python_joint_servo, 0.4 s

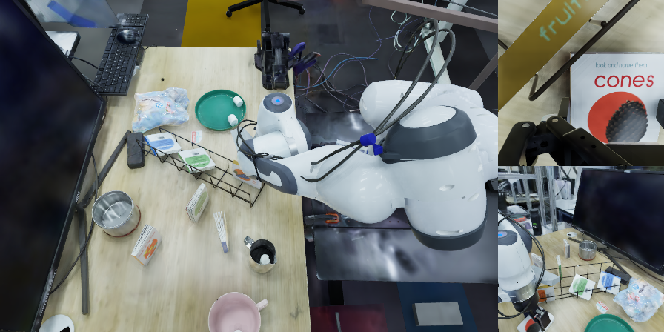R joints 85 54 -66 -157 96 138 93, 329 -58 11, 5 -8 -100, 33 -94 10, 85. Camera 367 506 972, 2 -50 -87, -100 -3 0
arm.servo_j([1.489, 0.944, -1.146, -2.744, 1.678, 2.401, 1.628])
arm.gripper.move(0.085)

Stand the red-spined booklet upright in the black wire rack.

arm.servo_j([1.480, 0.974, -1.127, -2.741, 1.681, 2.402, 1.641])
arm.gripper.move(0.086)
